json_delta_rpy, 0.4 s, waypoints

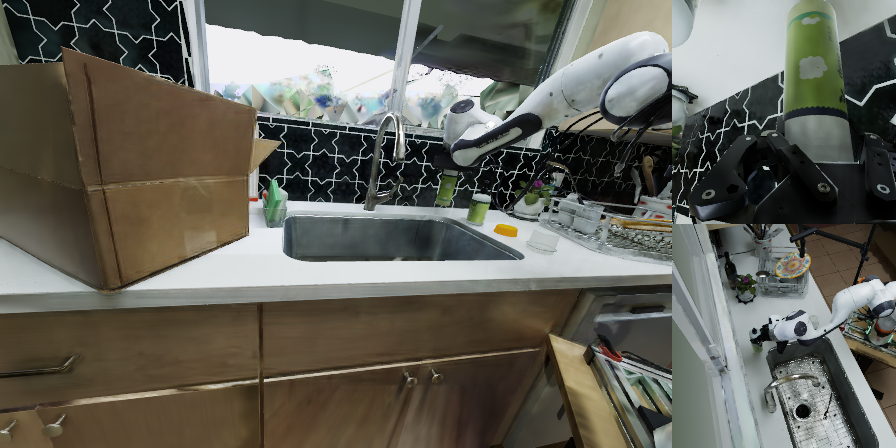R 639 553 429, 74 4 -67, -5 100 1, 60. Camera -515 418 510, 81 49 -33, 54 -83 10

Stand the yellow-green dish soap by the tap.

{"arm": {"position": {"x": -46.8, "y": 35.1, "z": 0.0}, "rotation": {"roll": -0.7, "pitch": -0.3, "yaw": 3.2}, "grip": 0.45}}
